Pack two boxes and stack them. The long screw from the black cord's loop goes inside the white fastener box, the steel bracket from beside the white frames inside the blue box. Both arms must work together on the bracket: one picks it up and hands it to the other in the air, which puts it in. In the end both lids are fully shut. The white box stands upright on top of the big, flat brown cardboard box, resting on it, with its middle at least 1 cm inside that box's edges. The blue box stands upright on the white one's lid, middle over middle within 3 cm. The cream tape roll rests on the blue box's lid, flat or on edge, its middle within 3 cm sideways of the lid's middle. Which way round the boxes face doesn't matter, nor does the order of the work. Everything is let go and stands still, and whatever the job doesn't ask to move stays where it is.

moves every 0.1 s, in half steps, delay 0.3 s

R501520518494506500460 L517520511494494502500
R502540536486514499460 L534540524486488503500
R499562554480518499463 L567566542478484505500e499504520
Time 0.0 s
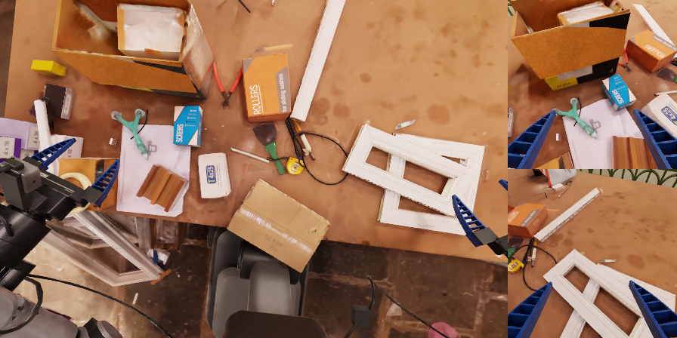C592 R621620234475559576595501530103e621565117 L415622257536558573590500456102e417605152

R495548540486510499482 L548544531486490505500e485492509
R495554544482510497493 L560552528484492505500
R502542536486512499500 L531540520486488505500
R500556558482516497500 L566552536482490505500
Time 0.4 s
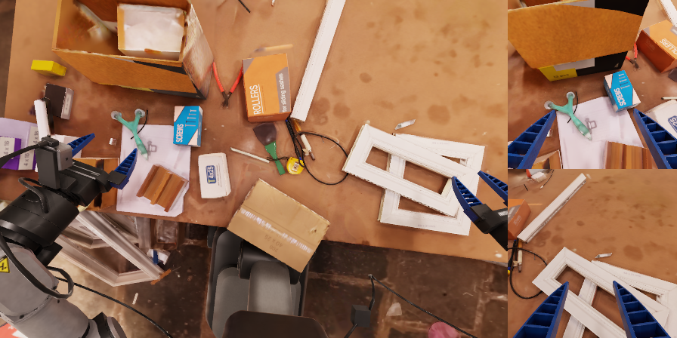C592 R622628242483567573598504519056e628560128 L422631263527567569594497466102e418606155

R505590578470528498500 L571582549472476508500e520514585
R496592598470528500500 L600588558472480506500e533512604
R493588603472530502500 L588586552471482510500
R494586597474528500500 L569562542478486505500
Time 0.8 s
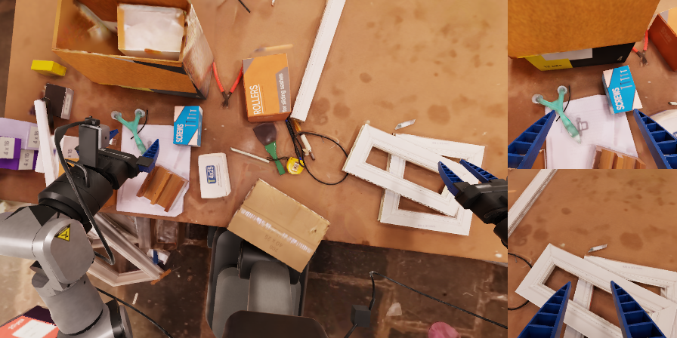C592 R624642250494578563600504504053e631564144 L430643269515577562598498479102e420608164

R494582591474526500500 L552538531486492503500
R494560567480520501500 L521520515494494502500e496488532
R493538547486514501500 L510504505e475484514
R499520522494508498500 L496502500
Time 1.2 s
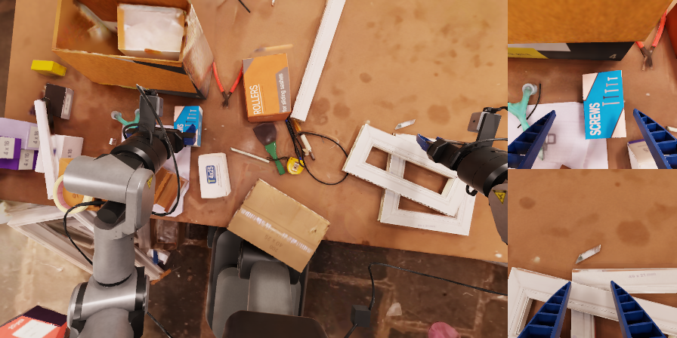C592 R625661269507589544598502482053e622580173 L445658278504588548600500492102e428610182

R497506508
hold
hold
hold
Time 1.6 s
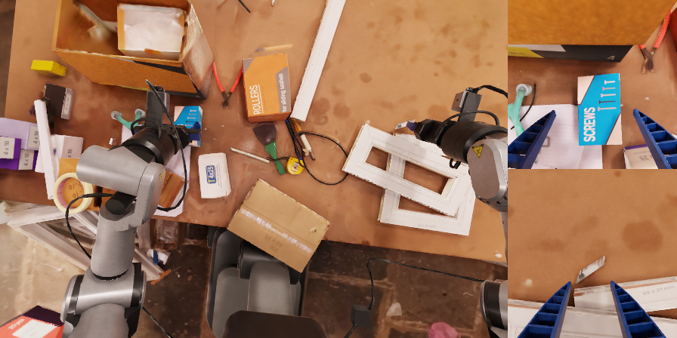C592 R624668276510593536596500473053e612583189 L447660279502588547600500494102e427609185

R503520510502498500500 L502524502
R507540518 L502548502
R505550516502498500500 L502568496
R505548518504498500500 L500576494e502502494
R503542510 L491556493e492498497
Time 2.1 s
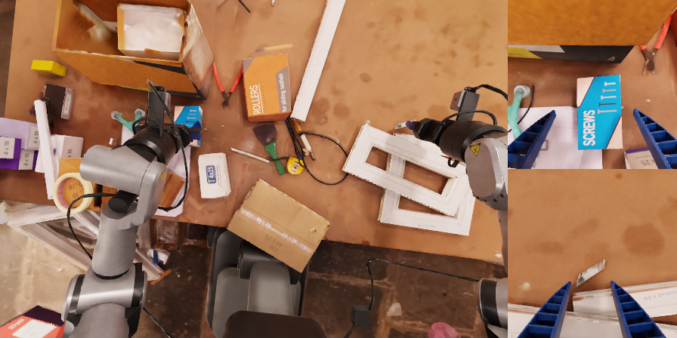C592 R625671278510592537597500475053e610584191 L447663280503588548600500494102e428609185

R502534504 L482532493
R500518504500500500481 L482504499
R500504506500500500481 L484488499
R501498508500498502475 L486470501
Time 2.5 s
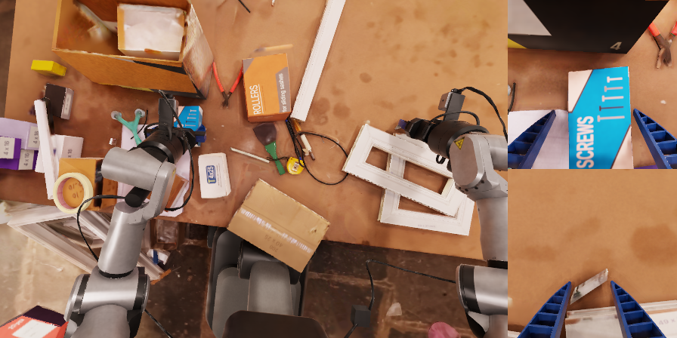C592 R626680281510592539597500476053e603585197 L447674280503588547600500494102e428609184

R498500506500498502483 L486462503
R500500502502502500491 L480454503
L472446506
R502500498500512500508 L462446508e460474509
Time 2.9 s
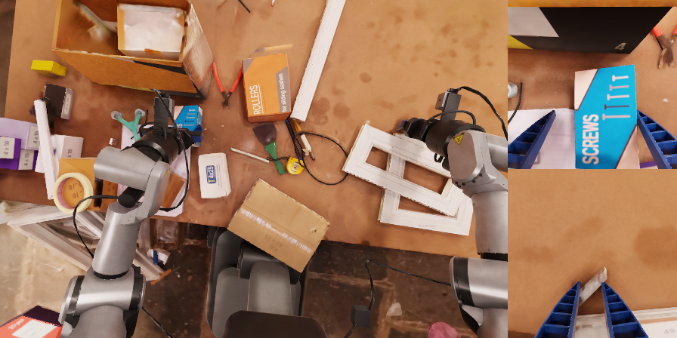C592 R626682281509592539597500478024e600585200 L445671279503588547600500494103e426608184

R502500498500524500509 L456452509e456468509
R492498501502540498505 L446464505
R488500499502552498500 L444472504
R484502499504550498500 L440484502
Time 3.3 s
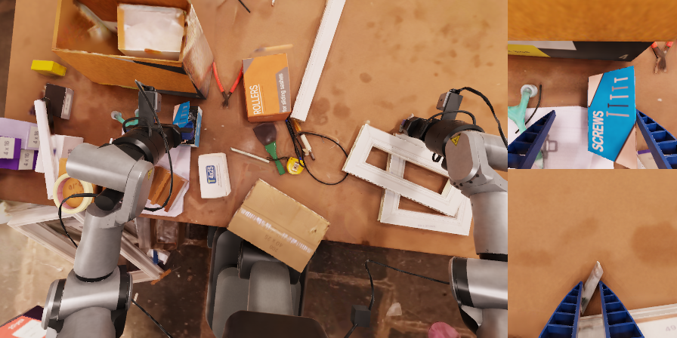C592 R626682282512591539595500470024e599585200 L440662280504588547600499494103e421605185

R486500499504550498500 L436494502
R486500501502536500500 L442502502e468472496
R488500503502524500500 L452504501e470474496
R496500500500512500500 L472506496
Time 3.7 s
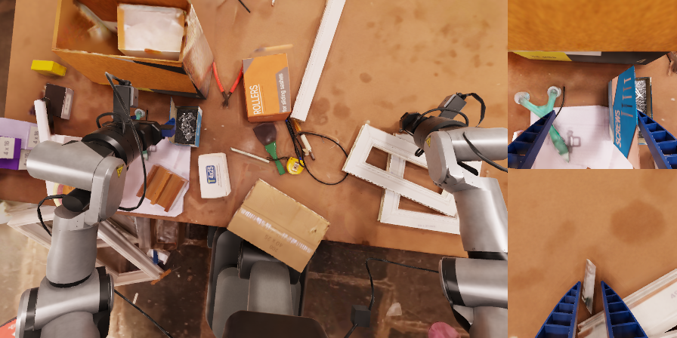C592 R626682281528590533577500436027e597587200 L430657281503588547600500493103e414600185

R496500500 L490504495
hold
hold
hold
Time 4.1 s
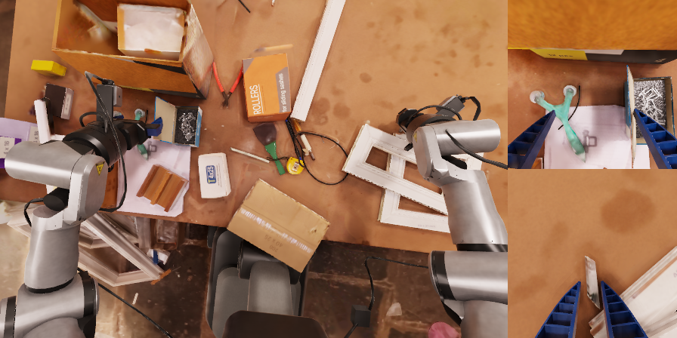C592 R624682281532590529567500426027e592586203 L422657282503588547600500494103e410597185

hold
hold
hold
hold
hold
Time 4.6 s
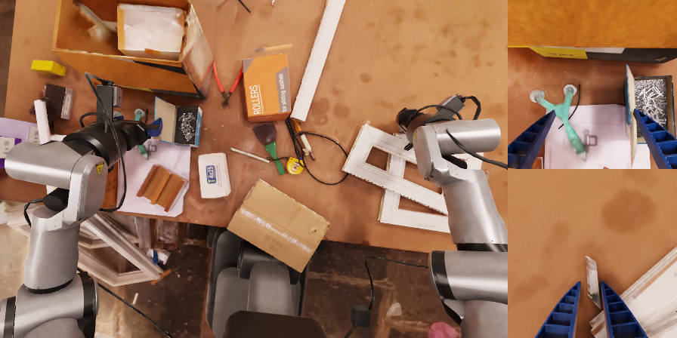C592 R624682281532590529567500426027e592586204 L422657281503588547600500494103e410597185

R504500500500496500500 L508474503
R506502500498490502500 L516448505
R508502501496488504500 L543418509498504494460
R510500501496490504500 L565404508495506490460
R502502502 L596416504491510479460e489454553
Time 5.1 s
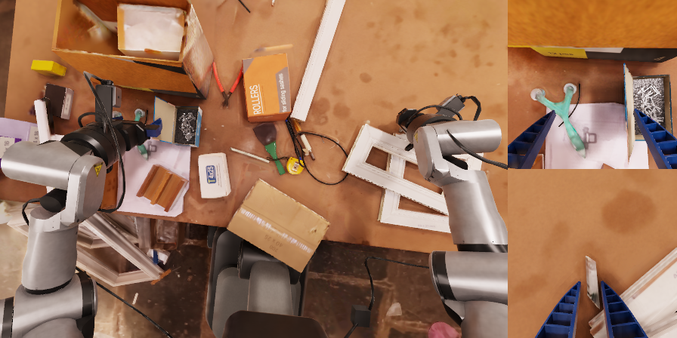C592 R624682281531591529569500427027e592586204 L423654281502589546600500494103e409595186

R496502502 L622442494482514467463e498456558
R494502502500500500474 L625458488478518467475
R496502502500498500474 L628458490478516467490
R498502500500498500487 L634462489480516467500
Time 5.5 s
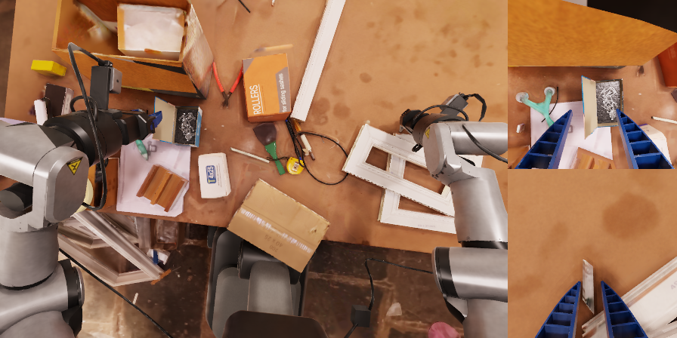C592 R626682281528592529572500431027e592584206 L439638281517590539599486489050e409590194

R496502500500500500487 L636468489480514469500
R498474500500500500487 L635476487478514471500
R498444504 L635478487480514473500
R477420510504478498490 L629482486482512477500
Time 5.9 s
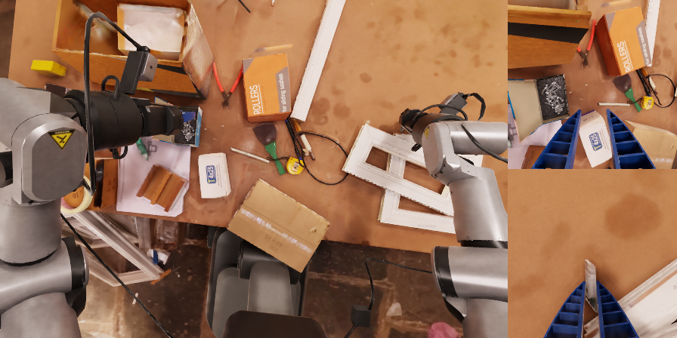C592 R626682281528592529572500431014e592584205 L466630278542588522590461483033e415586205

R447412509506460498490 L623484486482512477500e551486543
R416426505508442499490 L590488490487510483500e532480532
R398438505508432499490e537510452 L556494494491506491500
R392444501508428497490e526504464 L530498496496502496500
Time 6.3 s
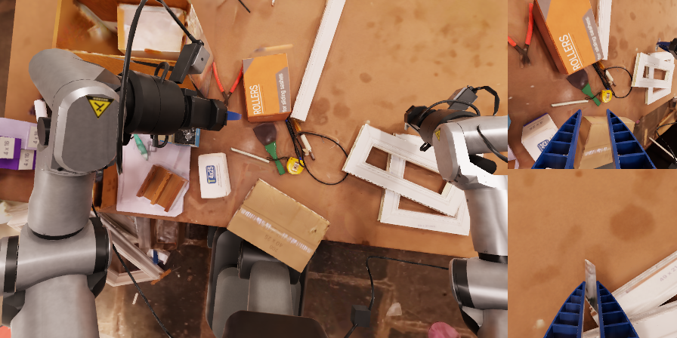C592 R621671282525592532579500438014e601585198 L493625275560580505579442482033e425585214

R392442503508430499490 L512500497
R396444501508430497490 Le484474507
R394444503508430497490 Le480468507
R390448499508436501490 L496504500
